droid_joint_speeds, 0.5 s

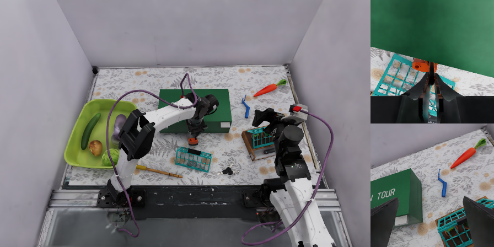R joints 6 25 26 -7 9 21, 264 -289 248, 99 -6 -10, -9 -94 -32, 93. L joints -50 120 100 -64 -14 -67, 274 -7 79, 25 8 -96, 30 -95 0, 7. Camera -209 11 972, 51 3 -86, 1 -100 -3

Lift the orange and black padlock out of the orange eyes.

[0.00, 0.00, 0.00, 0.00, 0.00, 0.00, 0.01, 0.00, -0.02, 0.19, -0.20, 0.00, 0.00, 1.00]
